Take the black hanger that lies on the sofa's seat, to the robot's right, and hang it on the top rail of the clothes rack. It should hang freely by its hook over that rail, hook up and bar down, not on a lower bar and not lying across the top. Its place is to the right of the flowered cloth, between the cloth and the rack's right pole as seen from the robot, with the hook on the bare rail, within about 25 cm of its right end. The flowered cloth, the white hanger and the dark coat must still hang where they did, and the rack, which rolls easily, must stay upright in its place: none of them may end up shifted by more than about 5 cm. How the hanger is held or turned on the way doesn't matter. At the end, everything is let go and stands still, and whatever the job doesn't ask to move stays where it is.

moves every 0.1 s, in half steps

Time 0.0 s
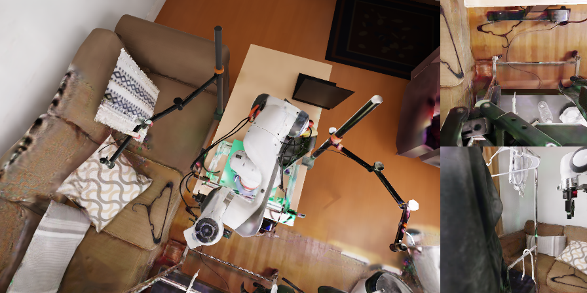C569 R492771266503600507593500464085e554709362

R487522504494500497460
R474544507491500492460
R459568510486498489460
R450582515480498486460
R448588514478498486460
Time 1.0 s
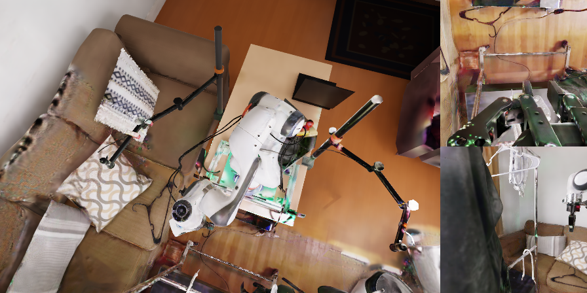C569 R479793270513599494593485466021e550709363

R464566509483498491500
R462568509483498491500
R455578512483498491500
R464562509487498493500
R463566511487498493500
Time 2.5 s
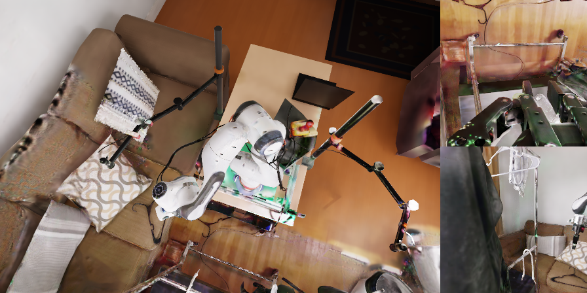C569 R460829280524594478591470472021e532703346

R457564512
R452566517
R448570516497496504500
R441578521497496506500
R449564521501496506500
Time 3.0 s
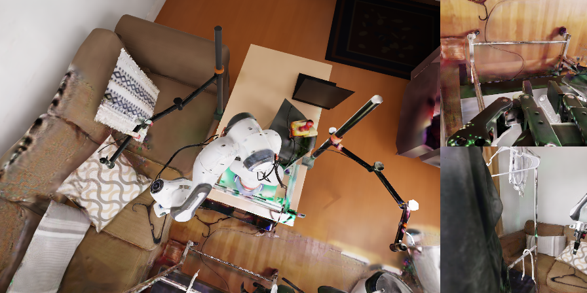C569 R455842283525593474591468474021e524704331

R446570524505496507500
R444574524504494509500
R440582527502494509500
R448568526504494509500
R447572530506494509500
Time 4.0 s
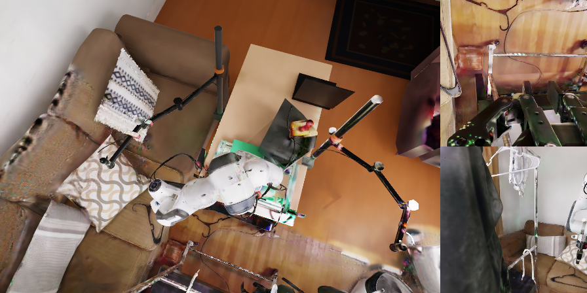C569 R443866292520596479594475476021e508716299

R445582530504496513500
R454566526504496511500
R454570528506496511500
R450574527506496513500
R445582530507494516500
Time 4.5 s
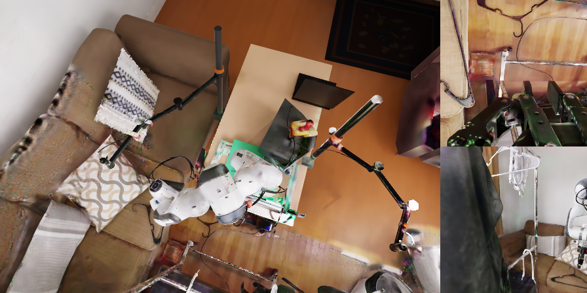C569 R436879297515597482596481477021e500725292

R454566526506496513500
R455570530508496514500
R453574530507496516500
R449582533509494518500
R458566526508496514500
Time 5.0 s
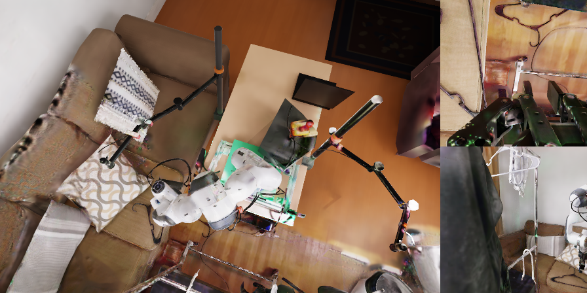C569 R431892303508599488597489479021e492735287

R457570530509496514500
R453574534509496518500
R448582537510494520500
R457566530509496516500
R459570533511496516500
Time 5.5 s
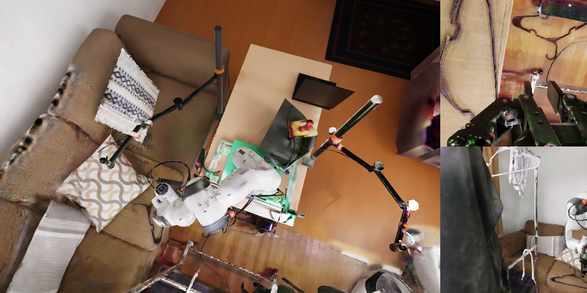C569 R426904309500600495598499480021e485746285

R455572534513496519500
R452576536512496521500
R459566531511496518500
R461560531511496516500
R464552528509496516500
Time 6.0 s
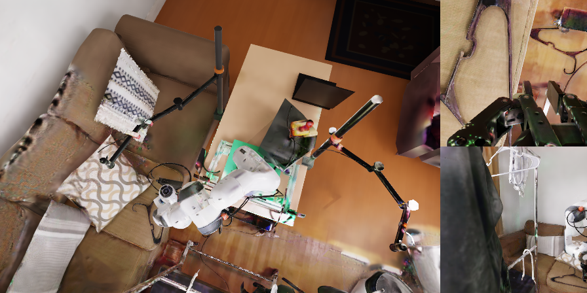C569 R421915314492600501598508482021e479757284

R465544524509496516500
R470538519508498514500
R472532517506498511500
R477526514506498509500
R477522514504498509500
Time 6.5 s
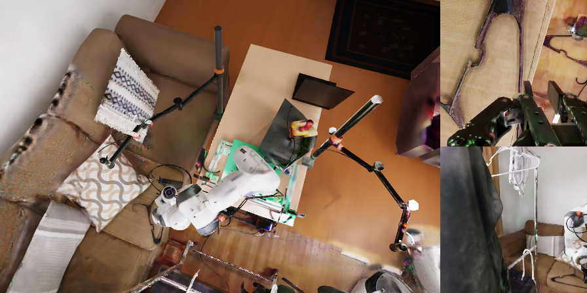C569 R418922318485599506598515484021e477766283

R479520512504498509500e501536486
R481518513504498509500e506536481
R481516515507498507500
R484512509505498507500
R485508503503498505500
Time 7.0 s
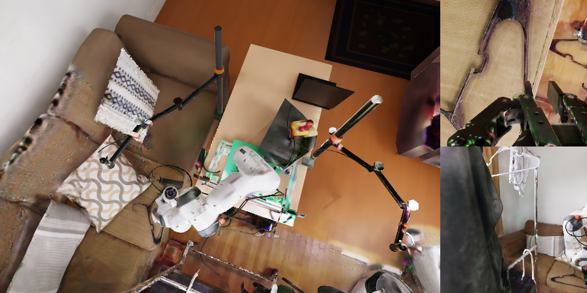C569 R417925320482598508597519485021e477771282

R487502502e512516482
R487498504e511510484
R487496502
R490496500
R494498499
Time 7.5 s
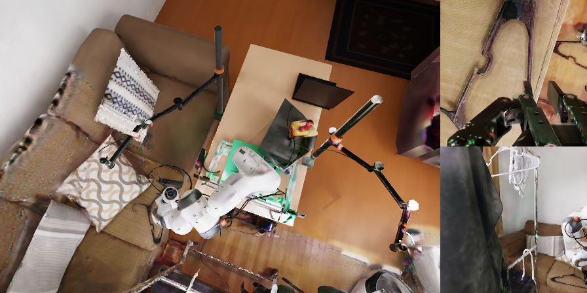C569 R415925320481598509597520486021e478772280

hold
hold
hold
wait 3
R498506500
R498512502
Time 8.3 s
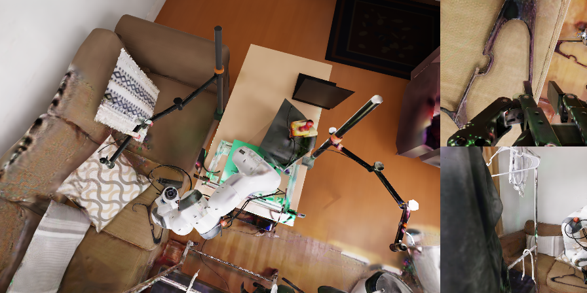C569 R415926320481598508597520485021e479773279

R498516502498500502500
R497520504e514532478
R497518506e519534475
R495518507
R497520504502498502500
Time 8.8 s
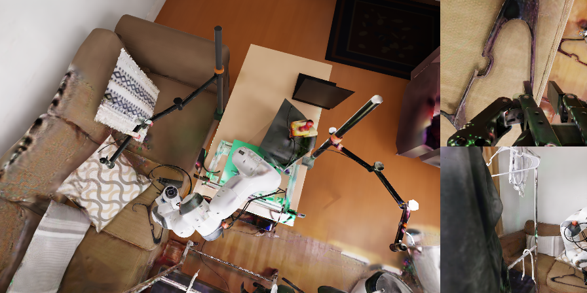C569 R414928320480598507597521485021e480776277

R497522504
R497522506e518540479
R497518507e521538478
R497518507500500502500
R499520506
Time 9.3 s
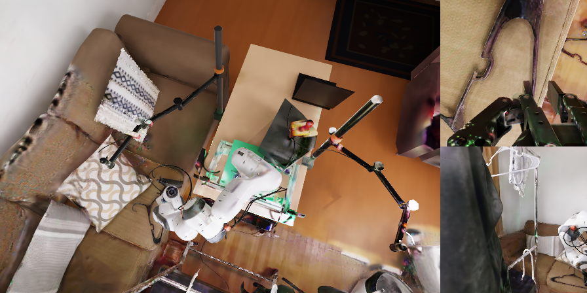C569 R414931321479598506597522486021e483782274

R499524504
R499524506e515538487
R497520507e515534487
R498520510
R498520508
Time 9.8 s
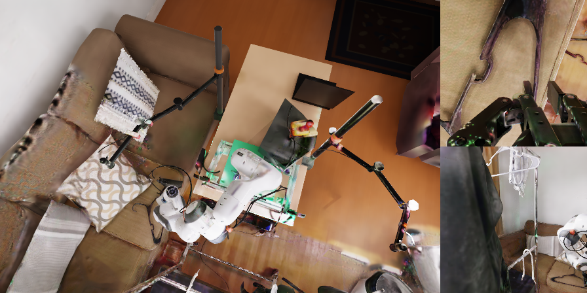C569 R413935321478597505597522487021e485787272

R501524506502506500500
R499524506
R499520506
R498520508
R498520508e504526499
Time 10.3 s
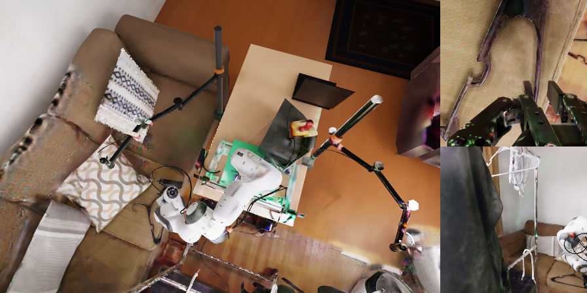C569 R412938321478597506597523487021e485791272

R498522508e504526501
R498524508
R500522508
R501520506
R501518506
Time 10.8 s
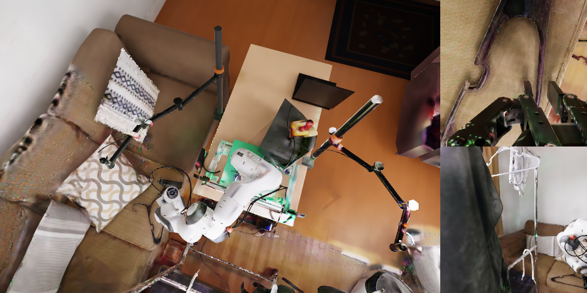C569 R411941321478597506596523487021e485794273

R501516506
R500516508
R500518508
R500518508
R498518510
